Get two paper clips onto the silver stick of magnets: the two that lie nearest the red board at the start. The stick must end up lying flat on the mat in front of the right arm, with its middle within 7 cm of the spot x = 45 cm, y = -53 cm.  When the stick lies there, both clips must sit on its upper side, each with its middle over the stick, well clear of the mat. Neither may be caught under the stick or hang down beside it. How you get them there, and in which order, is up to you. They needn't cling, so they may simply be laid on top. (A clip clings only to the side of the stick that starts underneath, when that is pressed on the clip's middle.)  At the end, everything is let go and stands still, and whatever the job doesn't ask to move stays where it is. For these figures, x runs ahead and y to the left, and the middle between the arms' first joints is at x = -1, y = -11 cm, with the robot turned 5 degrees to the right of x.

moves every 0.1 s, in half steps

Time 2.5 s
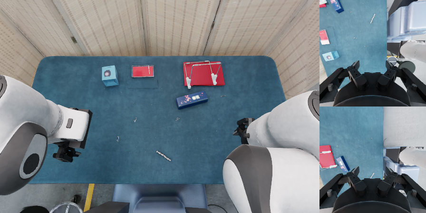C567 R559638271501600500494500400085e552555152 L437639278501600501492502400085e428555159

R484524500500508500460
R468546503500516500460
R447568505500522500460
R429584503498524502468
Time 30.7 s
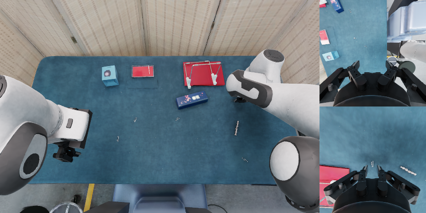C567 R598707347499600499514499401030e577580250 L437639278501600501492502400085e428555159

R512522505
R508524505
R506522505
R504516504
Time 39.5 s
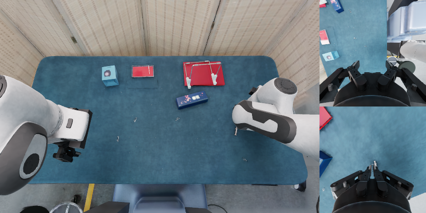C567 R596704314499600499585501447007e578563230 L437639278501600501492502400085e428555159

R491502429500464498493
R493504441500468498493
R493506449500472500493
R496504453500476500493
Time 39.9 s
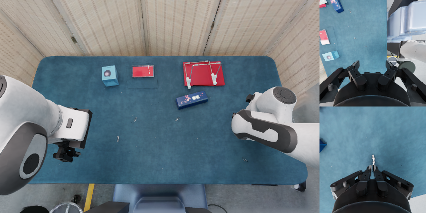C567 R595705308499600499591500458007e578561228 L437639278501600501492502400085e428555159

R498502460500480500493
R499498466500484498493
R499498472500488498493
R498500474500490498493
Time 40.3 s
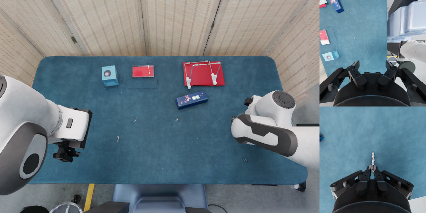C567 R594707306499600499593500464007e579561228 L437639278501600501492502400085e428555159

R498504474500492498493
R500504476500494500493
R500502478
R504500480
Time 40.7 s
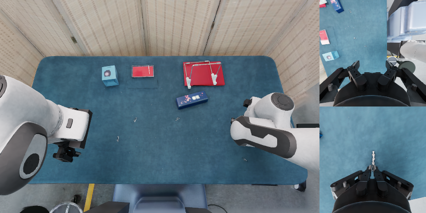C567 R594708304499600499594500465007e579561227 L437639278501600501492502400085e428555159

R504498482
R503498484
R503498484
R501498486
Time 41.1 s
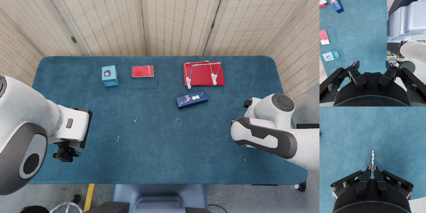C567 R594709303499600499594501466007e579561227 L437639278501600501492502400085e428555159

R501496488
R499494494
R498492498
R498494500
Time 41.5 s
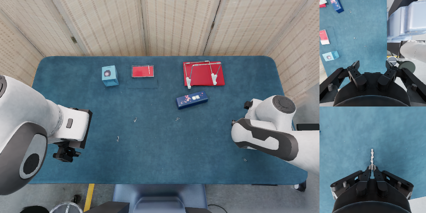C567 R594708302499600499594500467007e579561227 L437639278501600501492502400085e428555159

hold
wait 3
R500506500
R500510500
R500512500
